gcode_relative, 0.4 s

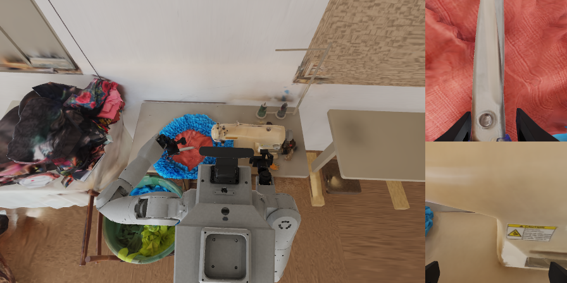R 441 -249 146, 92 -1 -38, -1 -100 1, 89. L 490 273 41, 11 -35 -93, -94 -33 2, 36. Camera -185 41 1474, 47 0 -88, 2 -100 1

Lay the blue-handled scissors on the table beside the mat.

T2 G91 G1 X47.9 Y59.7 Z42.0 A-1.1 B-1.2 C11.1 S0.0
